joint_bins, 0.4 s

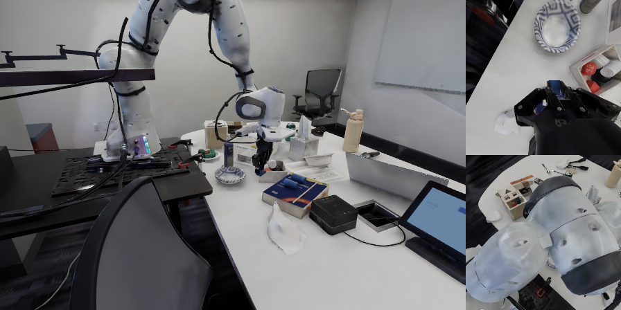R joints -32 36 6 -130 3 160 29, 442 -186 113, -8 14 -99, 86 50 0, 29. Camera -42 -1002 580, 37 84 -39, 92 -40 0

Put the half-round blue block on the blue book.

119 147 123 170 129 105 128 0
